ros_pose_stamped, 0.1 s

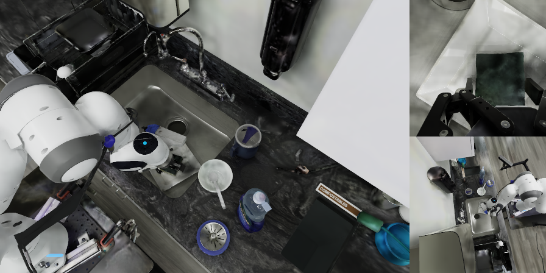R 487 -68 -124, 21 6 -97, 28 -96 0, 82. Camera 261 -477 955, 34 32 -88, 65 -76 -2
pose: {position: {x: 0.4871, y: -0.0683, z: -0.1244}, orientation: {x: -0.984, y: -0.142, z: -0.111, w: 0.017}}
gripper: {position: 0.0821}

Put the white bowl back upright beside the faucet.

pose: {position: {x: 0.4872, y: -0.0701, z: -0.0979}, orientation: {x: -0.984, y: -0.139, z: -0.111, w: 0.017}}
gripper: {position: 0.0813}
